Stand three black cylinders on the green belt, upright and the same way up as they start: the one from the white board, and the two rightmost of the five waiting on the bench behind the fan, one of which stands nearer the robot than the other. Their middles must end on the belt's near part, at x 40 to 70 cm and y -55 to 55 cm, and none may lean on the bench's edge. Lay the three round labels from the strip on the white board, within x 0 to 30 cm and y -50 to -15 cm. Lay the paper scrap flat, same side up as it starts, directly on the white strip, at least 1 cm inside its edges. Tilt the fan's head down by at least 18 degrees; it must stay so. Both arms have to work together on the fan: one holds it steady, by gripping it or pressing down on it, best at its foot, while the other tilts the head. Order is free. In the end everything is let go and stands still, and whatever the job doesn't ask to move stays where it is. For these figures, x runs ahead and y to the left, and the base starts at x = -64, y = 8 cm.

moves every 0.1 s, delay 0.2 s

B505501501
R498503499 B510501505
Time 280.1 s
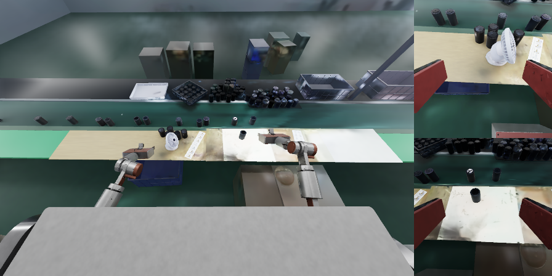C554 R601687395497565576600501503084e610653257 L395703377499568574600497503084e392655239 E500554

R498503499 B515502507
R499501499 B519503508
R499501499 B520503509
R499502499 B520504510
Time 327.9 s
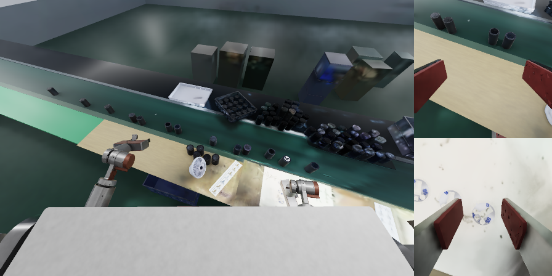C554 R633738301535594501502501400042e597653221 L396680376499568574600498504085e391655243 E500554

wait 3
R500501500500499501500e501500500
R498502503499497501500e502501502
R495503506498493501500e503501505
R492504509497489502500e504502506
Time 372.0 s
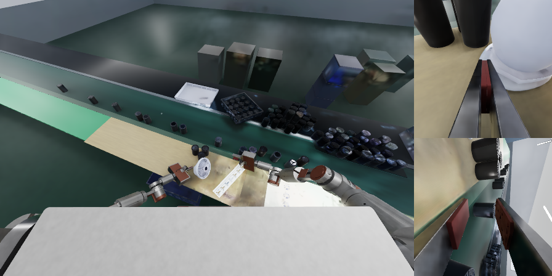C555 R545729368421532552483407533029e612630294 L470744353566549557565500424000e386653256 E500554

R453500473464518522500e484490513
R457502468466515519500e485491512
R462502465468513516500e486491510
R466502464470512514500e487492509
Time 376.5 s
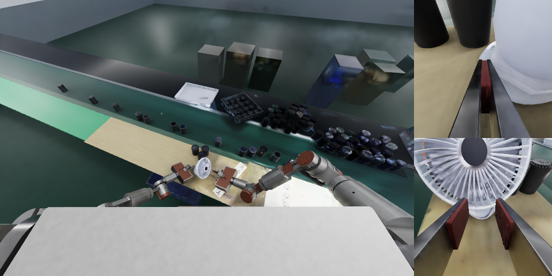C555 R506730336426547549555499584029e598622304 L474748357567548557565500424000e396652264 E500554

R492505501 L499502499
R491507502e498510490 L499503499
R492507501e500511490 L499503499
R495506500
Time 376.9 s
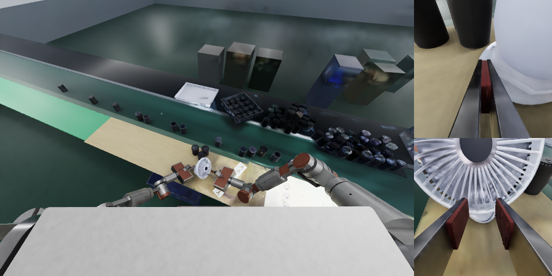C555 R502732337427547549555499584029e595624303 L474748357567547558565500424000e397652264 E500554

R496506501
R495506502
R495506502
R495505501e501509491
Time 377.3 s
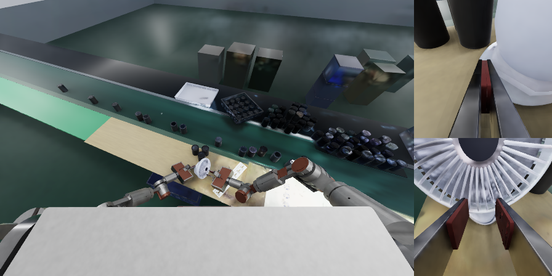C555 R500735338427547549555499584029e594627300 L474748357567547558565500424000e397652264 E500554

R495505501e503510490
R497506502 L499502499
R496505501
R496504501
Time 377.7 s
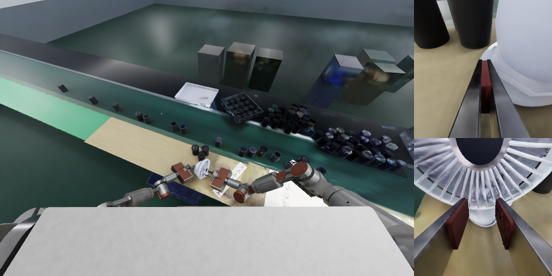C555 R498737339427547549555499584029e593630296 L474748357567547558565500424000e397652264 E500554

R497504501
R497503502e502507492
R502496499e513503497 L500497499
R500500500 L500500500 B500500500
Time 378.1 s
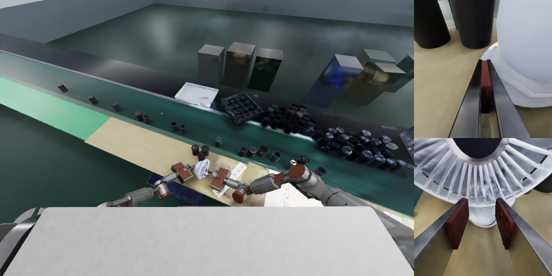C555 R497739339426547549555499584029e591631294 L474748358567547558566500425000e397652264 E500554

R500500500 L500500500
R499498499 L500494499
L499500498
L499505498e503500502
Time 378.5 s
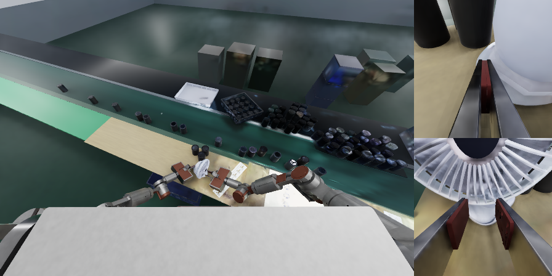C555 R497738339426547548555499584029e594632294 L474748357566548557565501424000e396652264 E500554

Re496498503 L500502500
Re496498502
hold
hold
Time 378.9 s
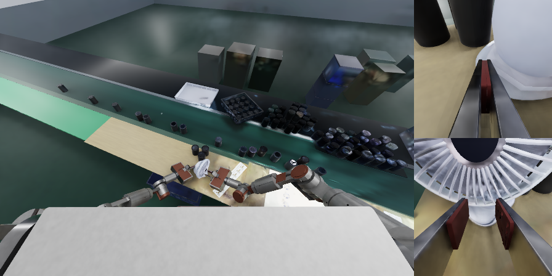C555 R498738339427547549555499584029e594632294 L473748357566548557565500424000e395652263 E500554

hold
hold
R503496498 L499499499
R506491496 L499498498
R505493498 L499498499
